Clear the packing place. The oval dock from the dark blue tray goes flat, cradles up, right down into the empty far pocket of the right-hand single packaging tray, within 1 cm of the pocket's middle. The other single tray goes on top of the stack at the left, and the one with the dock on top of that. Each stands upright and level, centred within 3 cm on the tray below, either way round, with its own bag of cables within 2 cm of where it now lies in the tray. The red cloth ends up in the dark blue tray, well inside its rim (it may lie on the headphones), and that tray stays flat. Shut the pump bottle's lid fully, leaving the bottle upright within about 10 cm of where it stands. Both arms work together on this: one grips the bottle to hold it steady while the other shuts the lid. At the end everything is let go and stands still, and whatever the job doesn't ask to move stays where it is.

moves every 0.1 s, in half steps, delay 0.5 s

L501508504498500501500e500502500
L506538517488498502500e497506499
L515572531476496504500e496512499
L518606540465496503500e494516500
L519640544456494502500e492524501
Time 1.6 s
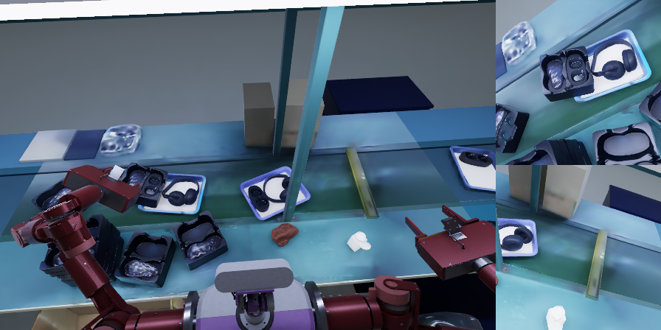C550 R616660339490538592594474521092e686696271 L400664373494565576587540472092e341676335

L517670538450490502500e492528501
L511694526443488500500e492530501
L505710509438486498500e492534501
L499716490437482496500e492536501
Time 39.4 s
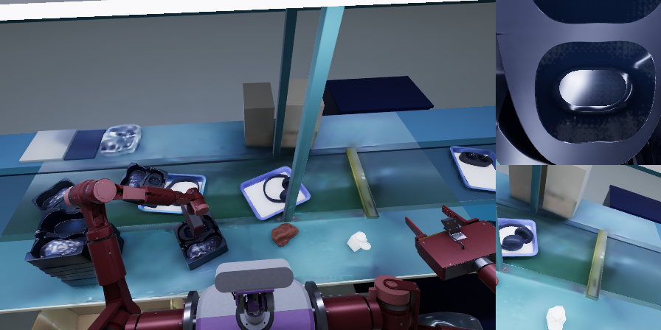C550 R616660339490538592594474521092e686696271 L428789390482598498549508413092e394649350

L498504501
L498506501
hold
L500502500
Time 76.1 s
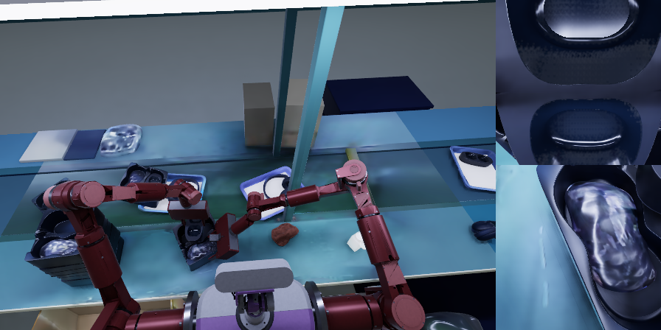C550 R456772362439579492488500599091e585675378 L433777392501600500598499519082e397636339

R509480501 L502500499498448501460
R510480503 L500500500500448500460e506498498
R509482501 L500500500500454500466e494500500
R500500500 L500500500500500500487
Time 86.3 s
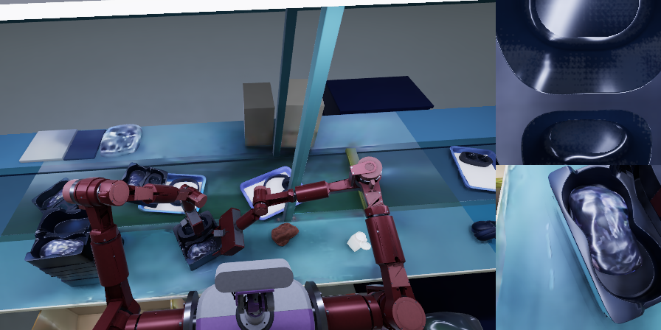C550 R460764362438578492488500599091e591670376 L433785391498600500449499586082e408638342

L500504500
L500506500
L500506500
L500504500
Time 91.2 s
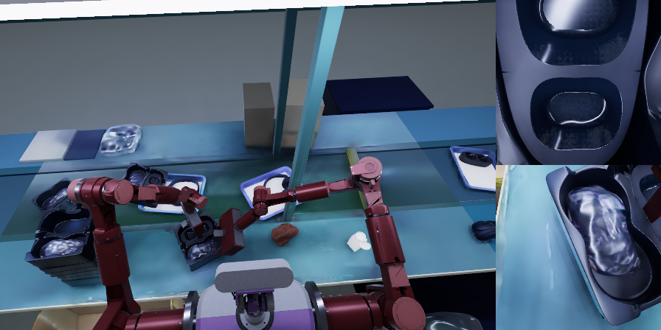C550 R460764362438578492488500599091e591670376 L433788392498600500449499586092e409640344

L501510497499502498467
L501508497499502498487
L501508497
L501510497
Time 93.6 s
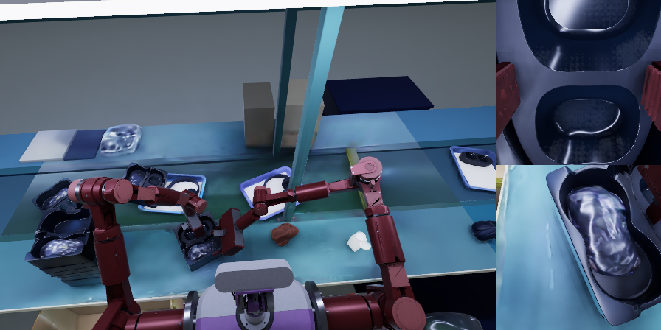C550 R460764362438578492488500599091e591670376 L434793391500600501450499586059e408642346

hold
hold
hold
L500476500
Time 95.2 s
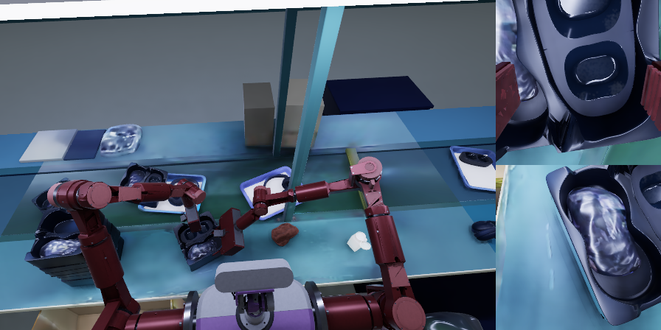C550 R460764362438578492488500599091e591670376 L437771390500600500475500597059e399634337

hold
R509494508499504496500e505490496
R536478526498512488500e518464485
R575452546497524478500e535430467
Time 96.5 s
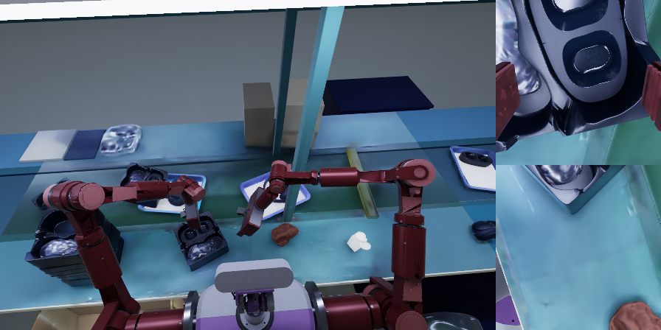C550 R499735374468594509535503594091e609640354 L437770391500600501476499597059e397634336

R550456466501518496500e528488446
R518482485499506498500e510496480
R503496497
hold
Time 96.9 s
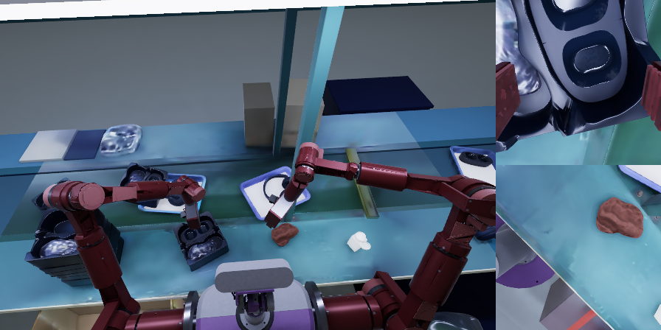C550 R530706363489598515568496573091e623626329 L437770391500600501476499597059e397634336

hold
hold
R512502517496510506500e513508508
R546514567481538517500e551536531
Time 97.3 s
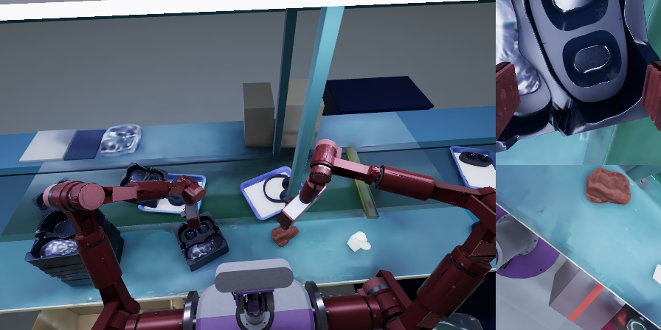C550 R534702359492598516572495569091e629624323 L437770391500600501476499597059e397634336

R598544627459572529500e593576557
R664598664442602535500e628614564
R729666658430622530500e645644548
R651618584456572515500e587592521
R674654544452574508500e580594500
R751730516432608506500e604626482
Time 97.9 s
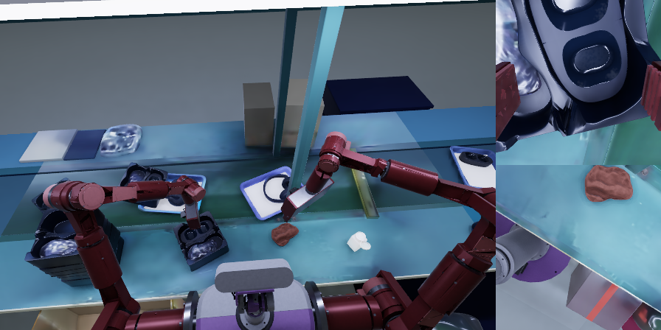C550 R544706374483598505588513546091e638632327 L437770391500600501476499597059e397634336

R683674492452572502500e571588480
R655650451459558497500e554570471
R677666425453568493500e554574460
R647638418461552490500e543556464
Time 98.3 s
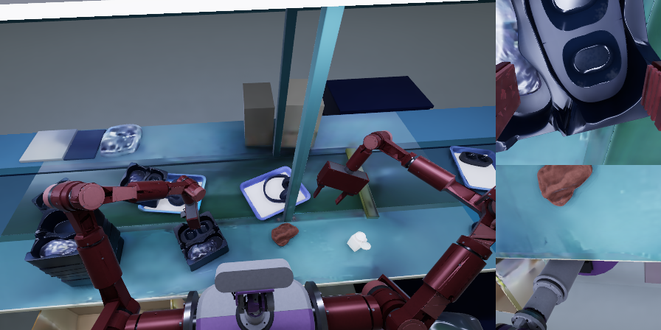C550 R582734397464592485591531472091e660654333 L437770391500600501476499597059e397634336

R554550465484520497500e514520487
R508510493
hold
hold
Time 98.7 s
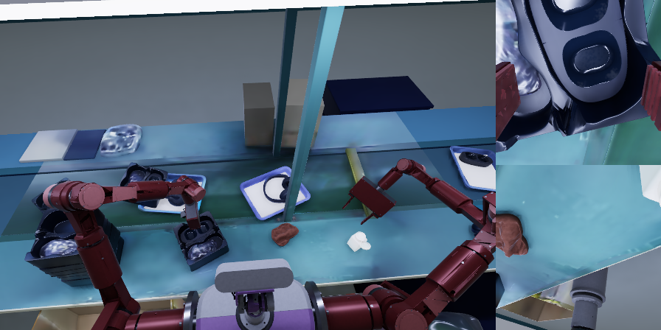C550 R625775388454585474558506419091e672670329 L437770391500600501476499597059e397634336

hold
R497508497
R492518494
R489524493
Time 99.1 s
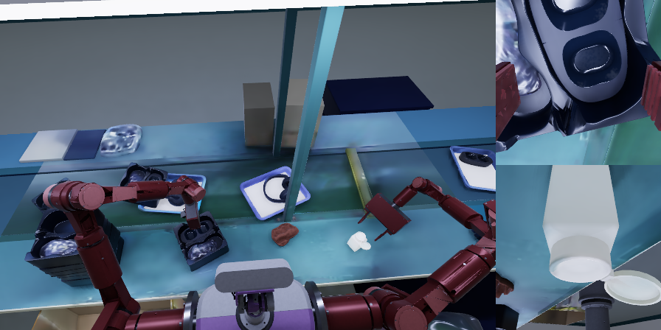C550 R632781384453584472551500414091e676676326 L437770391500600501476499597059e397634336

R491524492
R491524492
R489522493e505516496
R489522491e507516496
R489524491
R489524493
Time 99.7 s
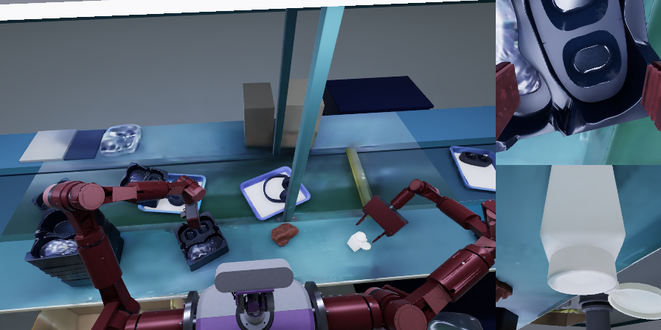C550 R630785383453584472551500414091e677677326 L437770391500600501476499597059e397634336

R489524493
R489524493502502499500
R491522492
R491522492
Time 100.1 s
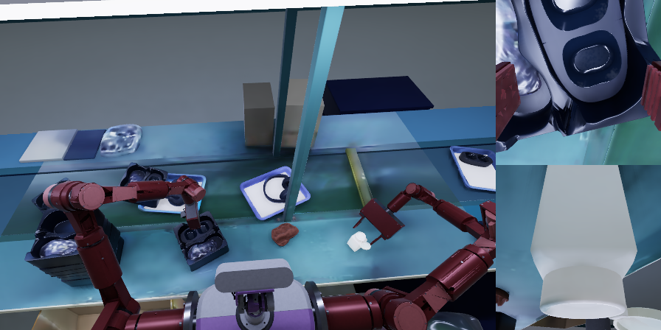C550 R627790382453584472551500414091e677679327 L437770391500600501476499597059e397634336

R491522492
R494514494
R497504497
hold
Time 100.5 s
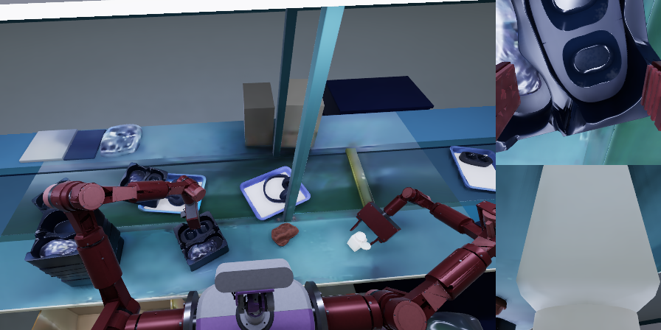C550 R625794381453584474550501414091e677680327 L437770391500600501476499597059e397634336

R500500500500500500460
R500500500500500500460
R500500500500500500460
R501500502500500500460
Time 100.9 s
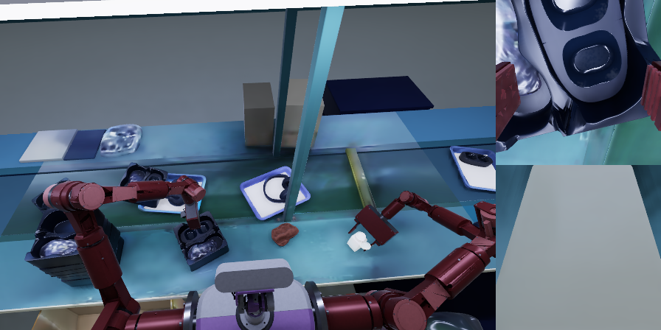C550 R624797379453584474550501413091e677681327 L437770391500600501476499597059e397634336

R500500500500500500460
R500500500500500500460
R500500500500500500460
R492486496
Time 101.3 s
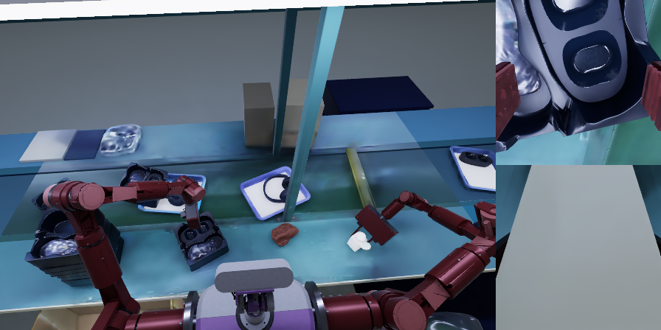C550 R624797379453584474550501413051e677681327 L437770391500600501476499597059e397634336

R483472493500502500490
R468466488500504500490
R460466482500506500490
R475480489
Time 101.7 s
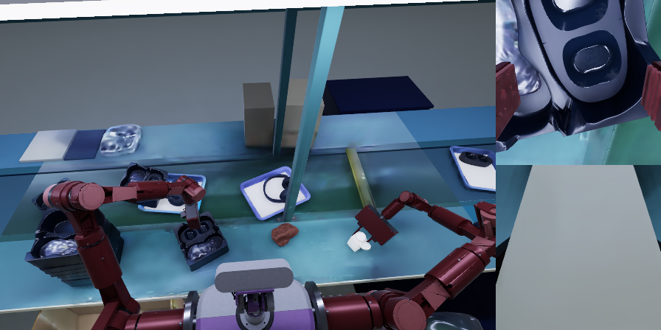C550 R624797379453584473550501413051e677680327 L437770391500600501476499597059e397634336

R493494498
hold
hold
hold
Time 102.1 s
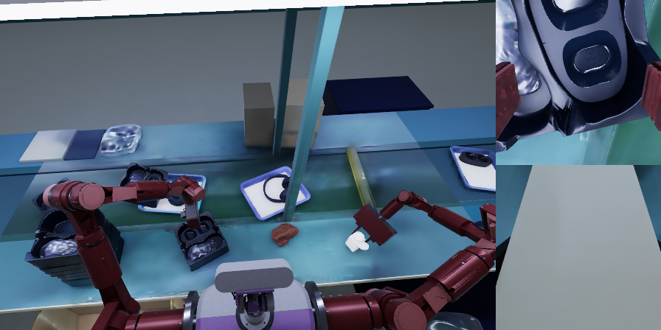C550 R617791376452584474548500412051e678679324 L437770391500600501476499597059e397634336

R485508494e500500500
R444522477499508498490e499502504
R398534456499514498490e498502507
R374530440500514500490e497502510
R379518436501514502490e497502510
R417508454501508504490e498502507
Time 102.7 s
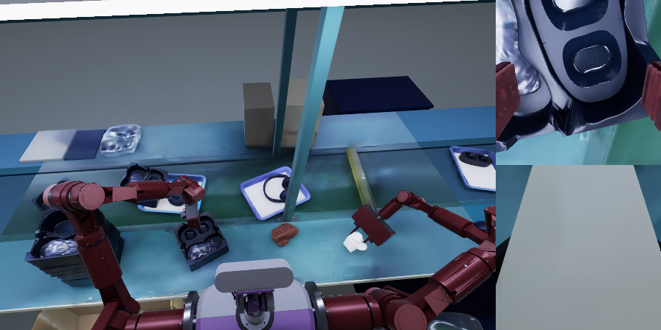C550 R616791376452584475547501412051e678678323 L437770391500600501476499597059e397634336

R468502479e499502503
R494500496
hold
hold
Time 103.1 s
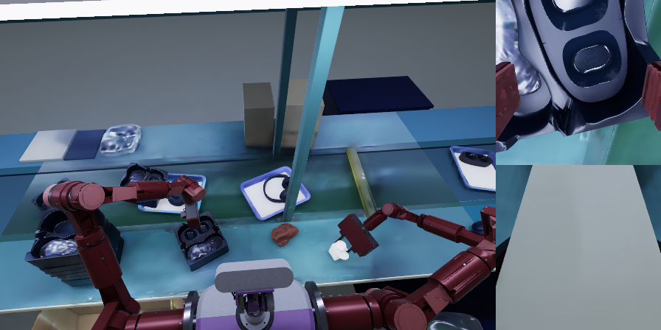C550 R591797364449584481536500407051e678679324 L437770391500600501476499597059e397634336

hold
L532476489505498490460
L567452479510500480460
L579440477511500477462
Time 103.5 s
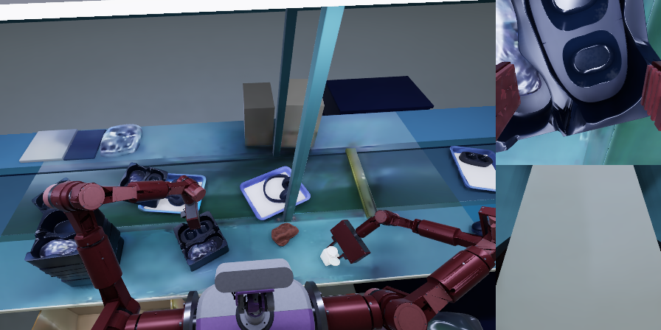C550 R588797362448584481536501407051e678679325 L437770391500600501476499597059e396633335

L576442476511500477476
L576442476511500475500e461484465
L578440475511500475500e461488467
L578440475511500475500
L576442476511500477500
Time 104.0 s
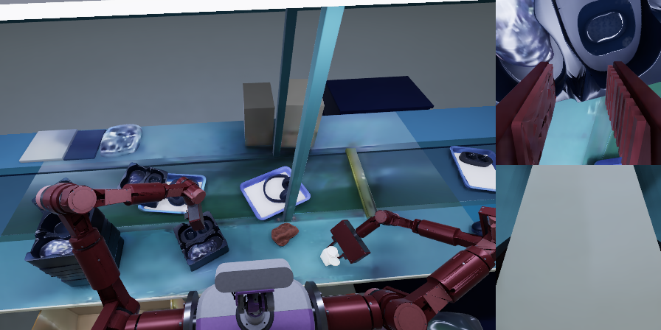C550 R588797362448584481536501407051e678679325 L448763387512599505475498597003e393631331

L576442476513500477500
L576442476513502477500
L544466487521536495500
L511490496534570512500
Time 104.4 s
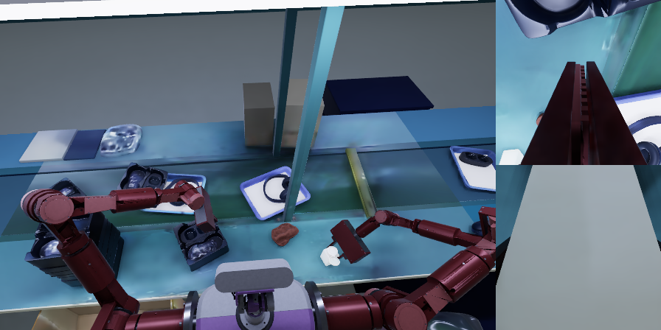C550 R588797362448584481536501407051e678679325 L464751382529595513475495597000e387627323

L500500500537580517500
L502500499537580517500
L500502500537578517500
L500502500537578517500
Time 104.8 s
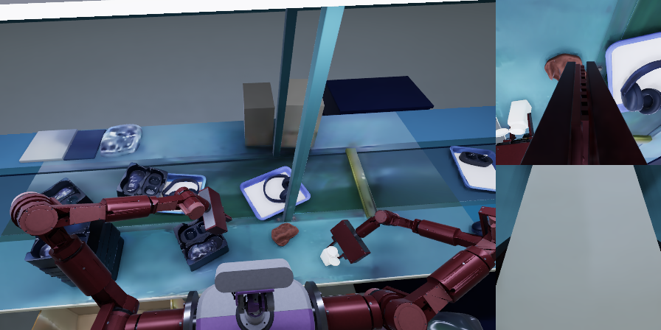C550 R588797362448584481536501407051e678679325 L478740378543588520492482598000e382627320

L499502498537580517500
L499500498537580517500e472532522
L500500500537578517500e477530520
L500500500537578517500
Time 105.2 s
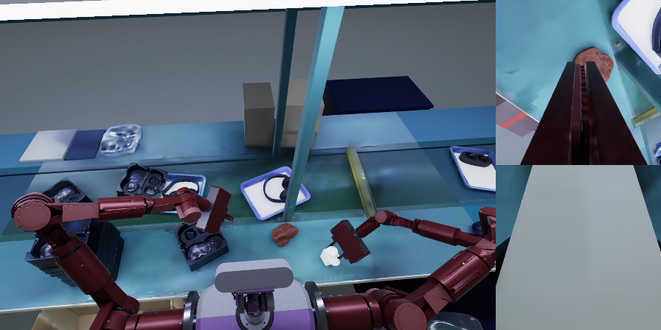C550 R588797362448584481536501407051e678679325 L478740378543588520551458575000e374633325

L500502500537578517500
L500502500537578517500
L502502499537578517500
L502502499537578517500
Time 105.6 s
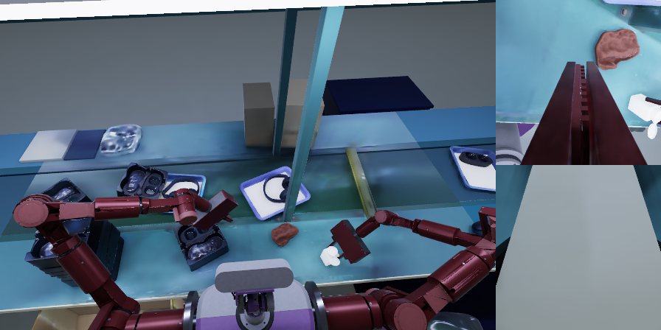C550 R588797362448584481536501407051e678679325 L478740378543588520585453526000e368640330

L500500500520544510500
L500500500504510501500
hold
hold
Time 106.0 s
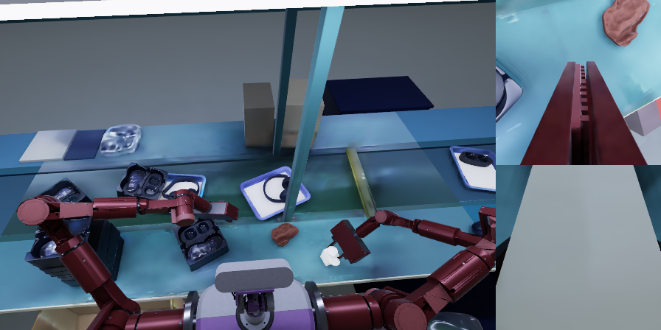C550 R588797362448584481536501407051e678679325 L478740377543588520583470453000e363648335

hold
hold
L501502502e505500502
L503510508501500502500e507504508
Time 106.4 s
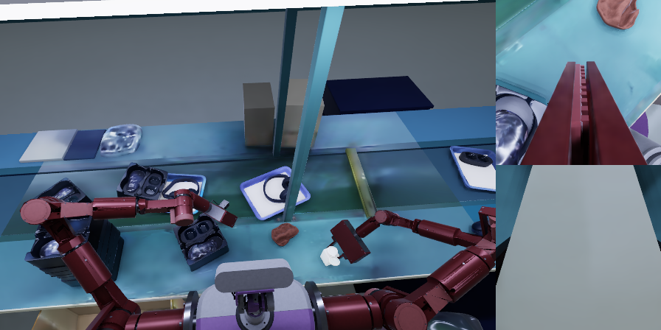C550 R588797362448584481536501407051e678679325 L478740378543588520577475442000e362651337

L508518516503502503500e513510519
L515526525505502502500e518518528
L519534531508502504500e522524535
L523544537508506504500e529532541
L530552538510508503500e533540546
L538558538510508503500e536548549
L546564535511510502500e541556552
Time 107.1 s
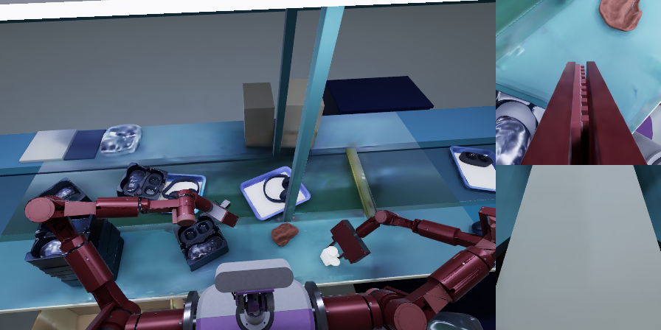C550 R588797362448584481536501407051e678679325 L480743381542588522577478440000e364654340

L553568532513512502500e545562552
L562574527513512502500e549570551
L570576520513514500500e553578550
L579578509512518498500e553586545
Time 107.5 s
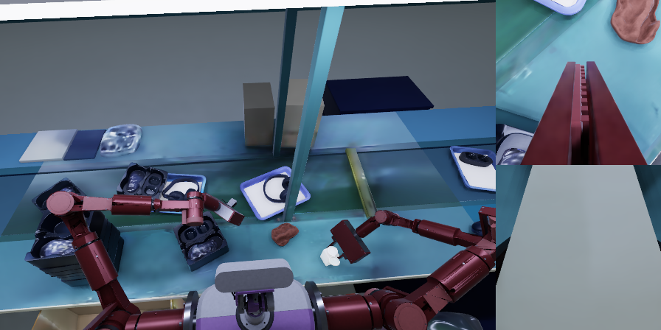C550 R588797362448584481536501407051e678679325 L486753389541587526574484435000e370662349

L588578497513518495500e556592540
L596576484512518492500e558596533
L602574471511520490500e560598526
L605568462513522489500e561600519
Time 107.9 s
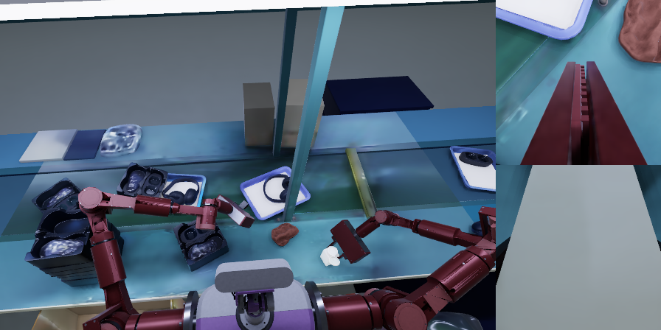C550 R588797362448584481536501407051e678679325 L499767396543585531568492427000e380676359

L609562448513522487500e563602512
L611554435510520486500e563602504
L610546426510520486500e562600496
L608536419509520484500e560594490
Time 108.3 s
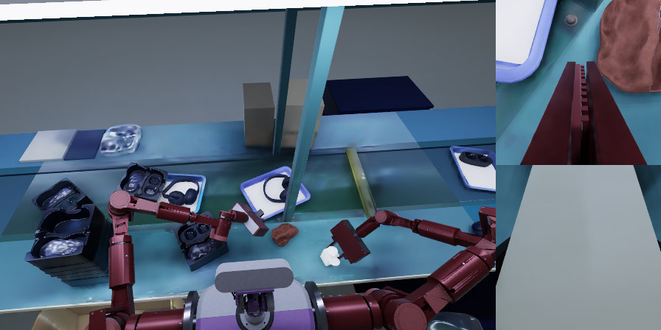C550 R588797362448584481536501407051e678679325 L521784393553578533556497417000e393698366

L603528412509520482500e556588483
L598520409509520482500e554582479
L590510410507518483500e551576476
L580502413505516484500e546568474
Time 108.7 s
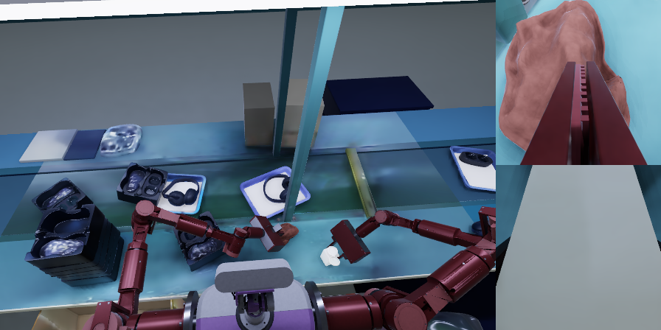C550 R588797362448584481536501407051e678679325 L541793382564570531545499411000e404715367

L572498419505514484500e542560473
L561496426504512486500e538550474
L550494436502510489500e532542476
L539492448503506490500e525532481
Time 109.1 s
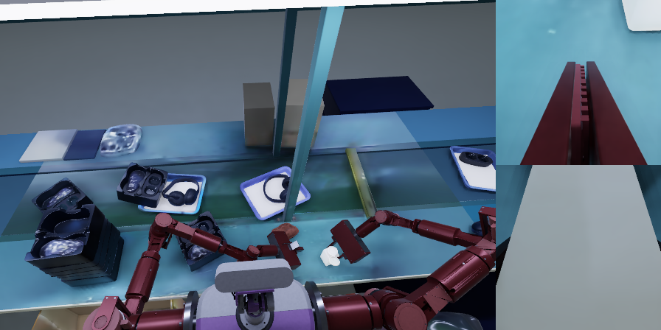C550 R588797362448584481536501407051e678679325 L564797363578558525531500405000e417734363

L527494461502504493500e518522485
L516496478e510512492
L506498492e503504497
hold
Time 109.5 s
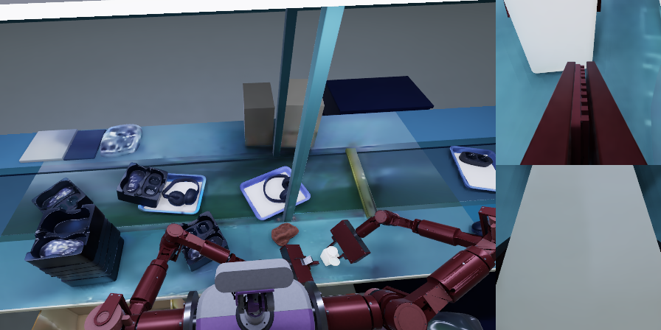C550 R588797362448584481536501407051e678679325 L576795349585549520523500403000e423743359

hold
hold
hold
L513492502502502499500
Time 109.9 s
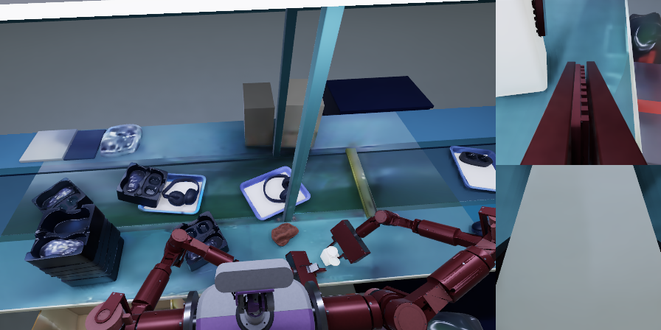C550 R588797362448584481536501407051e678679325 L579795345586547519522500402000e427746357

L528482507
L534478507
L532476508
L530476509
L530474509e523488499
L520468510e513486502
L511464509
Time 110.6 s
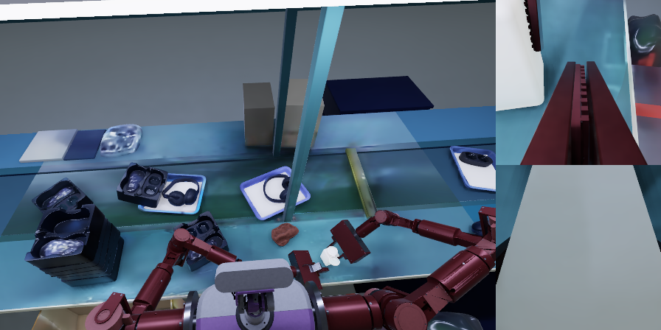C550 R588797362448584481536501407051e678679325 L584792346586547519522500402000e431744357

L504464511
L503462514
L503464520
L502468525
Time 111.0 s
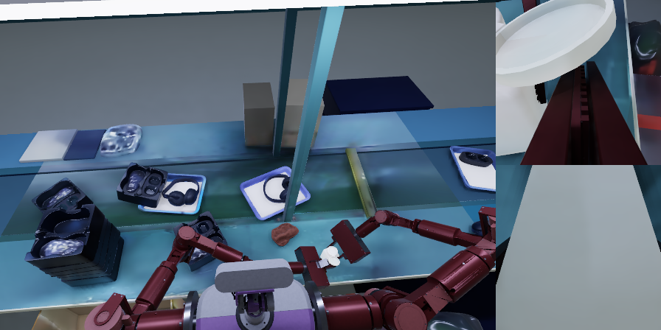C550 R588797362448584481536501407051e678679325 L589786348586547519522500402000e435739358

L503480527
L502488525
L501492523e494498502
L501494515e496504499
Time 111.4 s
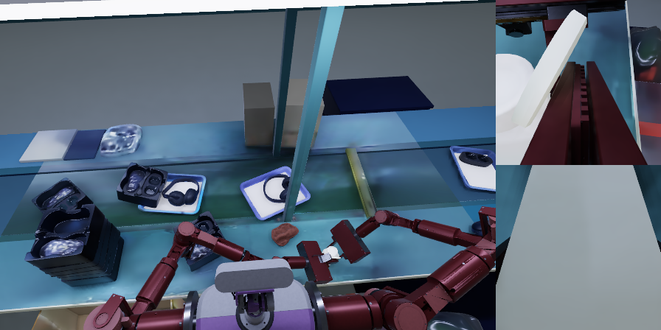C550 R588797362448584481536501407051e678679325 L589778351586547519522500402000e435733360

L503498514
L503502516
L501502516
L501502515
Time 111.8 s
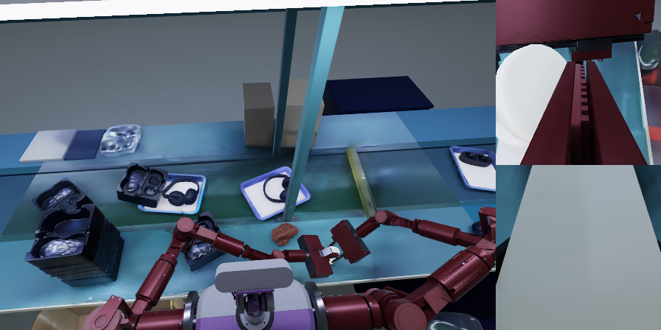C550 R588797362448584481536501407051e678679325 L590775356586547519521501402000e435729361

L502502512
L501502508
L500504506
L500506506
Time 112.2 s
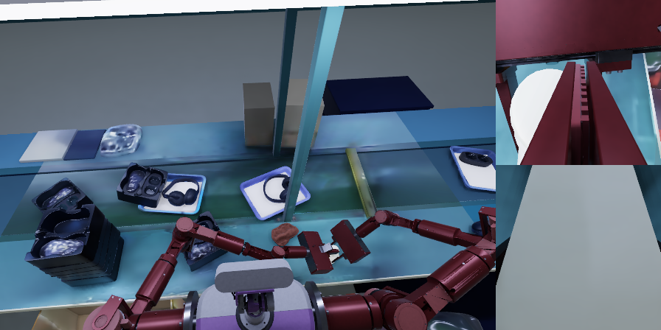C550 R588797362448584481536501407051e678679325 L590775359586547519521500402000e435729361

L500508506
L500506506
L500506506
L500506506e497514497
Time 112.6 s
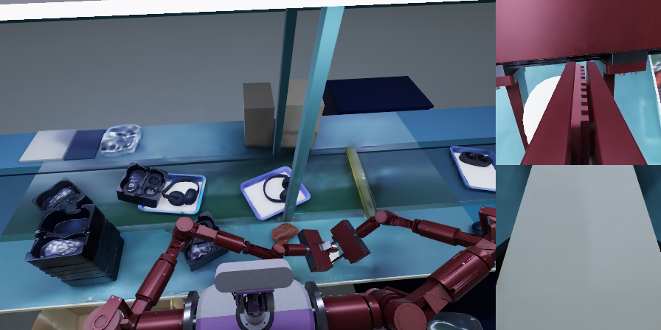C550 R588797362448584481536501407050e678679325 L591776361586547519521500402000e435729361

L502504506e497514497
L501504504
L501504502
L501504502
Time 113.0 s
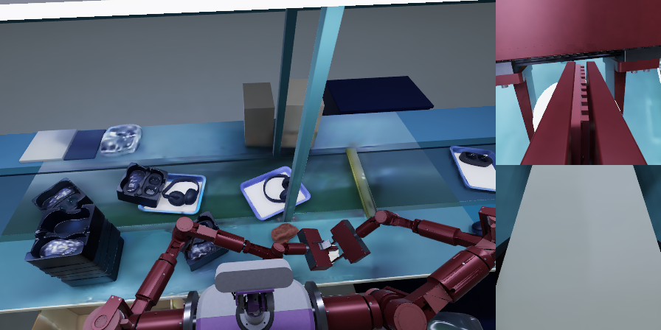C550 R588797362448584481536501407050e678679325 L591777362586547519522500402000e435730361

L500506500
L500506500
L500504500
L500504500
